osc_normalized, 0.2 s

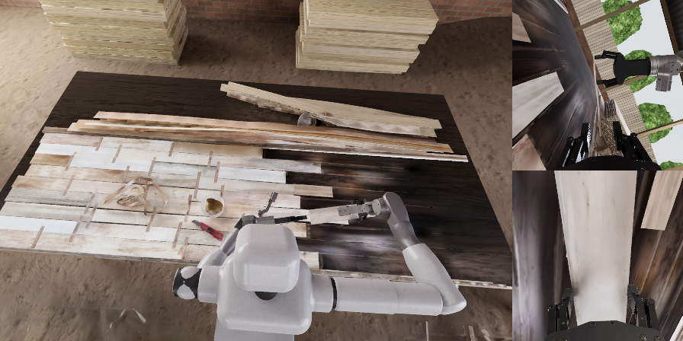R 394 -424 128, 30 7 -95, 93 20 30, 67. L 346 -178 122, 21 -98 1, -30 -6 95, 30. Camera -95 41 1256, 51 1 -86, 7 -100 2

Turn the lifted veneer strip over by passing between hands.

[-0.001, 0.000, 0.002, 0.000, 0.000, 0.000, -0.54, 0.000, 0.002, -0.002, 0.000, 0.000, 0.000, 0.18]
